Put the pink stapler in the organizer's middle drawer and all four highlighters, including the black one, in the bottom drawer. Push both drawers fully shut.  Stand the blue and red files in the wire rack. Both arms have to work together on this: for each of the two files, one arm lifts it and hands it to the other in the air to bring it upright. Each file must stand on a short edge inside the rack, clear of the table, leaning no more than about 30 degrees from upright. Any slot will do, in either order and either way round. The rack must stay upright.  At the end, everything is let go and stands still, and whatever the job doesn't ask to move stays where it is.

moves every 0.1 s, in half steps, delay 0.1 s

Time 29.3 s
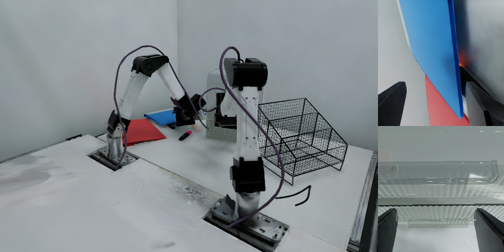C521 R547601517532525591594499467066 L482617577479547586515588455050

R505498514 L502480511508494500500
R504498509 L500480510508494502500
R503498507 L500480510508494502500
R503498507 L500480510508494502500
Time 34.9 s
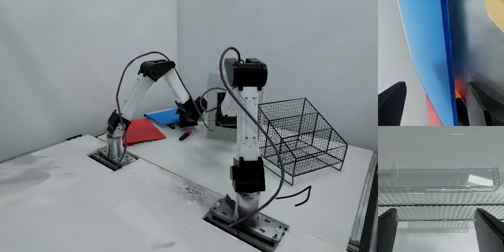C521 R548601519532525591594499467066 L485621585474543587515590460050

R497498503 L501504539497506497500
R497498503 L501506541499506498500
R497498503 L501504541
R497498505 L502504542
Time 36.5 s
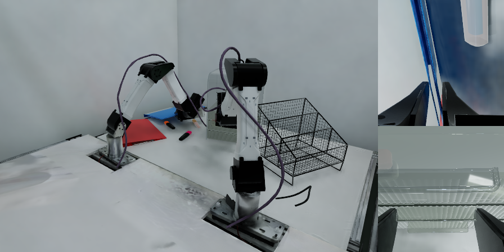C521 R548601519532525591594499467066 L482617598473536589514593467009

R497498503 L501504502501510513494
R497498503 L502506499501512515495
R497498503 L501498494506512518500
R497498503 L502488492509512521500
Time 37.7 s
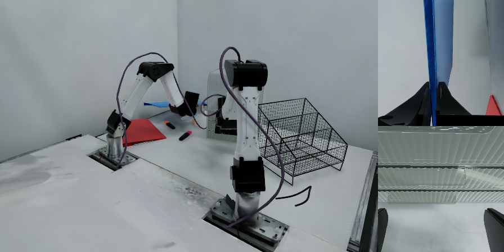C521 R549608511534533588594494466083 L482601597477515596501599485003

R451338466542512524500 L516308459544532408499
R463316456549520538500 L527320457540544409499
R486300439555524556500 L543332449537558422499
R501298426560524570500 L557336443536568435499
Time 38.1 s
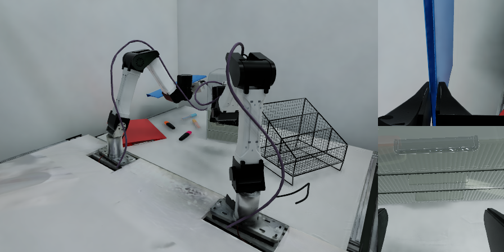C521 R543589506536523590593504462083 L482576591489504599534594500003

R514310413561520580500 L572338431536578451499
R522322407560516584500 L582338423538582462499
R532334401560514586500 L589342410540586477499
R530338400560510586500 L595346401542588487499
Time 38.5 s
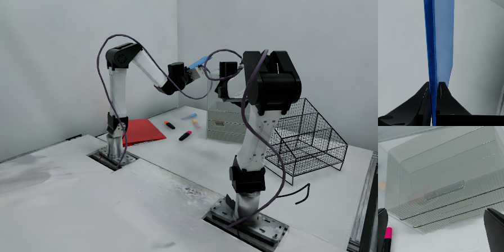C521 R548559494542509590580544459083 L490557582519492598551586497003

R517330410563504583500 L598354390548588499499
R509314418567500582500 L598358381550586508499
R491312444565492575500 L598370373552586514499
R479318466562486570500 L598378365553586519499
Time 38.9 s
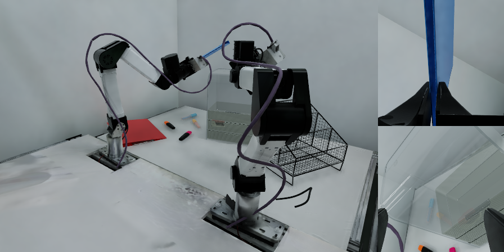C521 R555535481549500587555578470083 L503541569553479582549587492003

R464350498549480555500 L593386360553588519499
R457378517539476542500 L590386355552588516499
R458416523528478529500 L580384354548586513499
R461434517524480522500 L571376355548584507499
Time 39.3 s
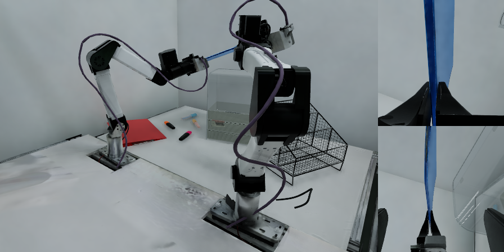C521 R553513481546492588535593489083 L519534551585480549529595489003

R466450506519482515500 L552378366543576502499
R471450491520486511500 L537386377538566497499
R473442483522488509500 L522400398532552493499
R473444483523488507500 L510410414527542492499
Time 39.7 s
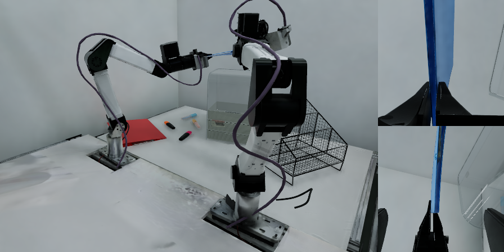C521 R552514485545496589532594488083 L528528539596483522519598491003

R475446484521490507500 L499416434524530487499
R477446484521490507500 L492418449520522484499
R477448484521490507500 L485416459519516480499
R477448484521490507500 L484414465517512479499
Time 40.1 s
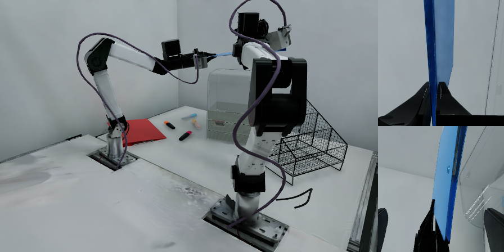C521 R552514484545496589532594489083 L531528532599487509513599492003

R477450484521490507500 L481412469518510477499
R477450484521490507500 L480410471518508477499
R477450484521490507500 L480410473518508476499
R477450484521490507500 L480410473516508475499
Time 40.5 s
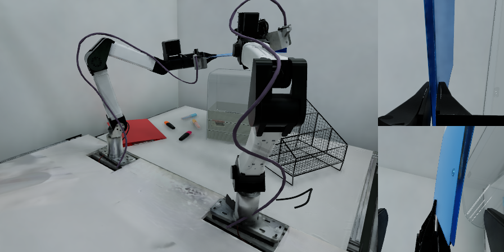C521 R552514484545496589532594489083 L531528532599488508512599492003

R477450484521490507500 L480410473516508475499
R479450485519490505500 L480410473516508475499
R485454484518492504500 L480410473516508475499
R492464490514496501500 L480410473516508475499
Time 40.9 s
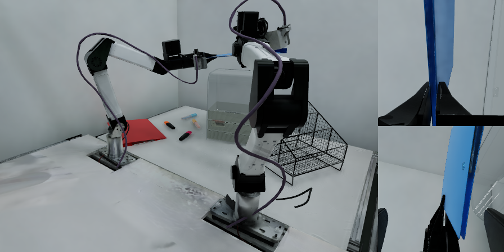C521 R550511483542493590530595494083 L531528532599488508512599492003

R495480495508498500500 L480410473516508475499
R496488499 L479412475516506475499
R496490499 L480426479513504478499
R498490500 L485448486510502484499
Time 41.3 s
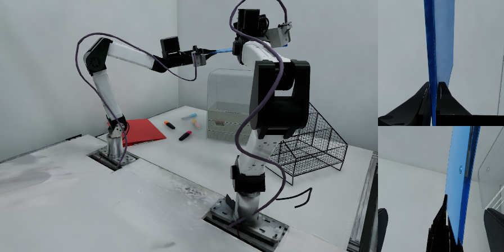C521 R550509483541490591529596497083 L530522530598483505517598495003

R498490500 L493476494506502491499
R498490500 L500492500
R498490500 L500496502
R498490500 L499496504
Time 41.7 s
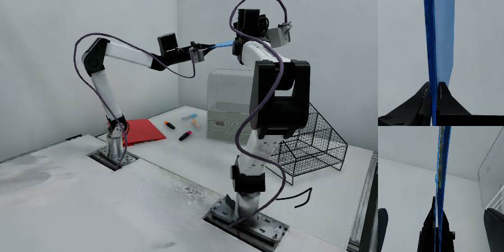C521 R550509483541490591529596497083 L529518528598479502521598497003

R498492500 L499496504
R498494500 L499496506
R498496500 L499496506
L499496506
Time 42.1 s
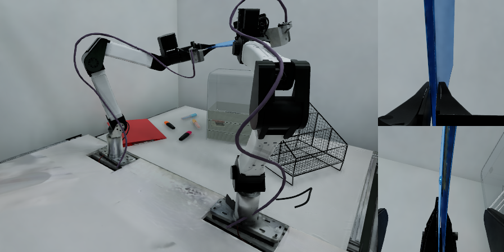C521 R550508483541489591529596498083 L529518527598479501521598497003

L499496506
L499496506
L499496506
L501498506
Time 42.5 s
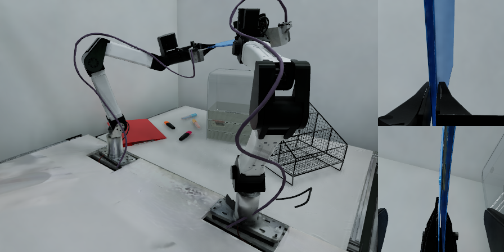C521 R550508483541489591529596499083 L529517527598478501522598498003

L501502504
L503504505
L503506505
L503508505
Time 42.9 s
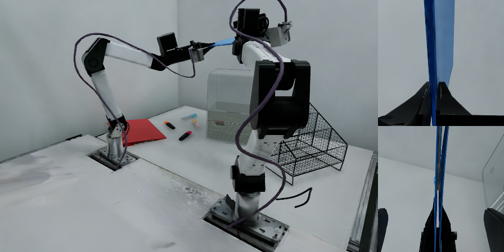C521 R550508483541489591529596499083 L528516527597476501524597499003

L503508505
R517498523501504504492 L503508505
R533496543500510510492 L503508505
R544494566500510510478 L503508503
R550496576500508508484 L503508503
R543504570499504506462 L503508505
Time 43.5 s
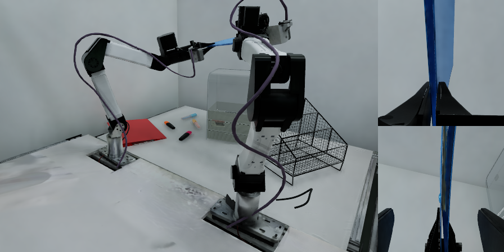C521 R554507491544491589527596497061 L528516527597476501524597499003

R533496553501502504473 L503508505
R519488531503500503460 L503508505
R514488518504500501464 L503508503
R512494509504500501470 L503508505
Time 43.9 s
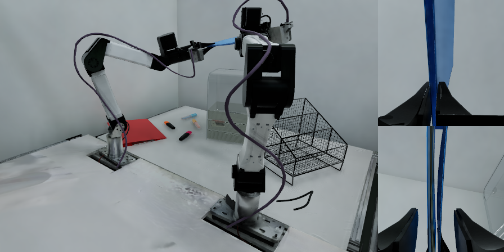C521 R557507497544491589525597497010 L528516527597476501524597499003

R513498507501502502490 L503508503
R513500505500502500494 L505510503
R513500505500502500494 L505510503
R513500505500504500494 L505510505
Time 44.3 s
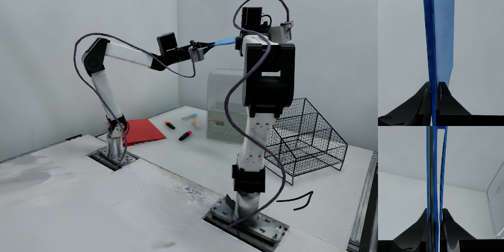C521 R557506498544491589525597498006 L528515528597476502524597499003

R513502505 L503510505
R513500505 L505510503
R513502505 L505510503
R513500505 L505510503
R513502505 L505510503
R513502505 L505512503
R513502505 L505512503
R514502503 L505512503
R513502505 L505510503
R511502505 L505512503
R512502503 L505512505
R512502503 L505512503
R512502503 L505512503
R512502503 L505512503
R512502503 L505512503
R512502503 L505512503
R510502502 L505512503
R510502502 L506512501
R508502500 L506512501
R508502500 L506512499
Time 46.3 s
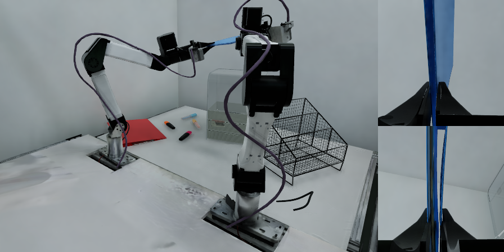C521 R557506498543490590525597498006 L528515528597476502524597499003

R509502498 L506512499
R509502498 L506512499
R509502498 L506512499
R507502497 L504512501
R507502497 L504510501
R507500497 L504510501
R507502497 L504510499
R507500497 L504510499497500503540
R507500497 L504510501497500503540
R507500497 L496512501497500503540
R497490493 L489524504496500507523
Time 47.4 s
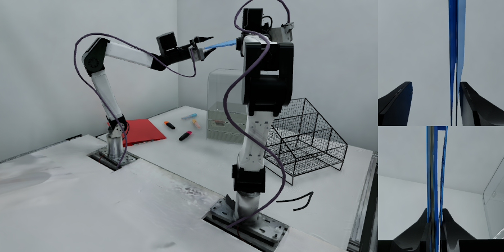C521 R558508499545492589525597496006 L528514528596474502526597500041

R494486492 L465536502496500507519
R494484492 L438546500494500509511
R494482490506498499494 L423574515484496515500
R496480489506498499494 L421592529473494520500
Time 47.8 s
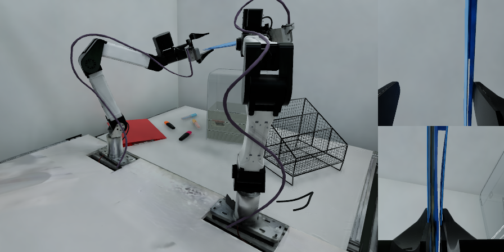C521 R559509499546493589524597495006 L522513528596472502528596502062

R511476478506500501494 L444628565446486530500
R524468467505500503494 L469672597418478542500
R549452440504502507494 L490716627393472551500
R561434414506502510494 L497746643376464555500
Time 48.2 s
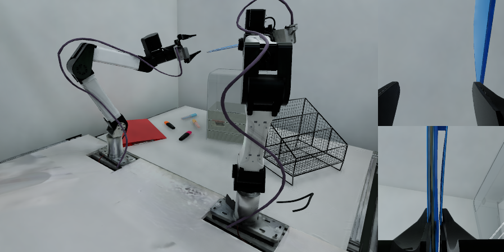C521 R564510498549496587523597491006 L511517536596475514526596493062

R570416385507502512494 L495758651370456556500
R568408368507502512494 L486748647369452551500
R563420365503502513494 L474728638373446542500
R555438371497500514494 L464720627376442538500
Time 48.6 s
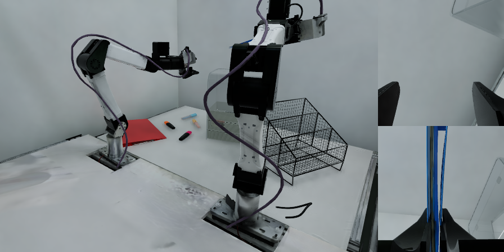C521 R583502482560500580518597487006 L511544559593507537513586450062

R550462382492502517494 L456724617379440535500
R549478390490502518494 L450728607379438533500
R551488399489504520494 L442728597382434530500
R556494404487504520494 L438726588385432526500
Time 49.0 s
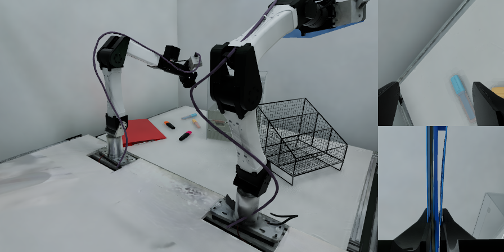C521 R599494460571505571511598482006 L509568582578539549522556420062

R556504404481500518494 L437718576392432524500
R554508402476498515494 L433710564398432521500
R542522401468486507494 L436688544410438518500
R533536403460474503494 L438666527421444514500
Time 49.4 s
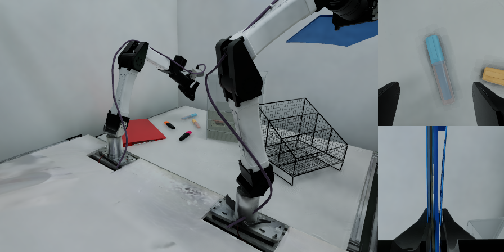C521 R617493440579517559499596473006 L504594602559564548545524414062

R513554419456458496494 L446630502436456512500
R498564432453444491494 L456600487446466510500
R477570458458436486494 L463572473459476509500
R483572457461440483494 L470554468465482508500
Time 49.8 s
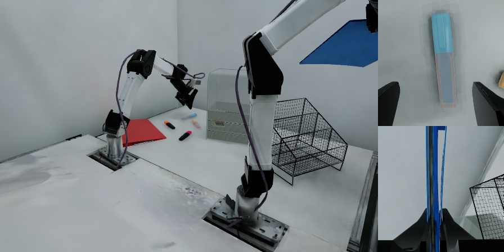C521 R624498424573528562505589454006 L500608610549575544560507420062

R487568470466452486494 L471548464471488510500
R488558481474460488494 L473546465473490510500
R481542504476472490495 L471546464475492511500
R473528520475482492495 L471548464475492511500
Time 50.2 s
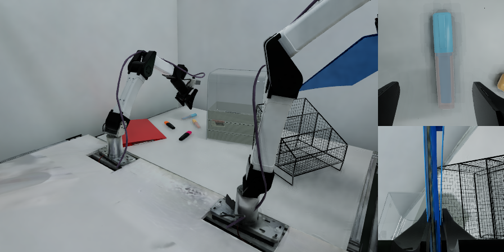C521 R625506418562534571523579442006 L500609610549576543563504422062

R463510543474486490495 L471548464475492511500
R457502560470490489495 L473548465475492511500
R450498571472490489495 L473548465475494511500
R447496568472492487495 L473546467477494509500
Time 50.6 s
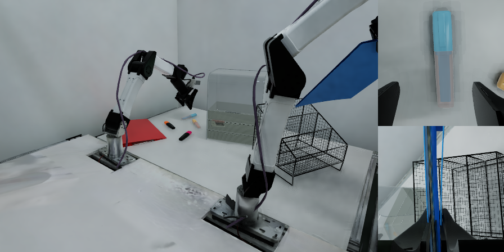C521 R624510421561541568529568433006 L499609610548577543563503423062

R443490557477496486495 L473546467477494509500
R443486548477498484495 L473546467477494509500
R453486534484498488495 L473546467477494509500
R465490525490498491495 L473546467477494509500
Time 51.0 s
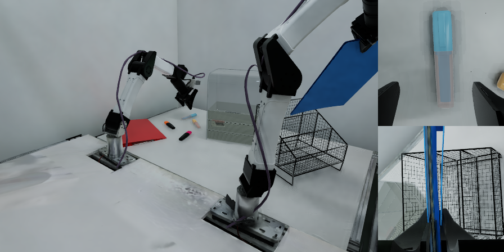C521 R620511430561547563534557425006 L499609610548577543563503423062

R476492513 L473546467477494509500
R477492509 L475544467477494509500
R475490511 L479540468482496508500
R474488514502494499495 L486530474486498507500
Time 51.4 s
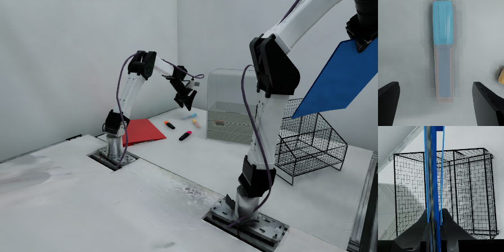C521 R619511431563549560533553422006 L497612608546579540565501424062

R472488514505492497495 L491518479490500506500
R472488516505492497495 L492516482491500504500
R472488516505492497495 L492516482491500504500
R471486518505492497495 L493514484493500504500
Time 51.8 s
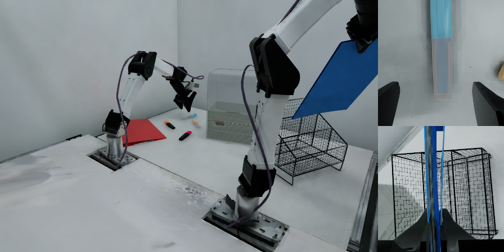C521 R619511431564550559532552421006 L497613608545580538565500424062

R472484516505492497495 L493514484493500504500
R472484516505492497495 L493514484493500504500
R471482518505490497495 L493514484493500504500
R471482518505490497495 L495514485493500504500
R471484518505490497495 L495512486493500503500
R473488518505492497495 L495512486495500503500
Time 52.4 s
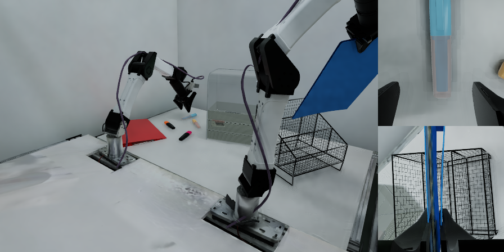C521 R619511430564549559533552421006 L497613607545581538565499424062

R475492517504492499495 L496510489
R475492517504492499495 L496510489
R473488518505490497495 L496510489
R473488518505490497495 L496510489
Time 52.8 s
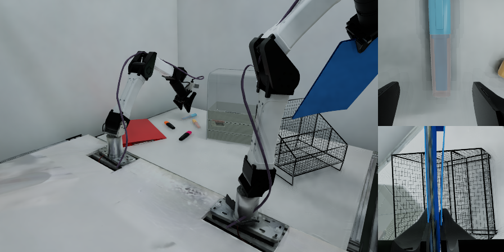C521 R619511430564550559532552421006 L496614607545581537565499424062

R473488518505490497495 L496510489
R473488518505490497495 L496510489
R473488518505490497495 L496510489
R475488517505492497495 L496508491
R480486514505494497495 L497506493
R488488509505494497495 L499500496
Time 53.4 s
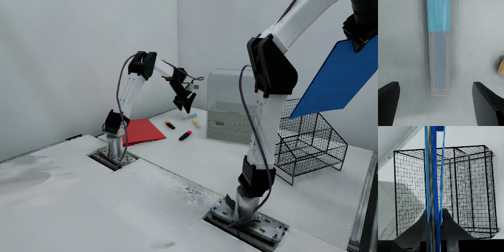C521 R617511432563549560534552422006 L496615606544582537565499424062

R496494507 L501500496
R501496506 L501500496
R501496506
R501496504
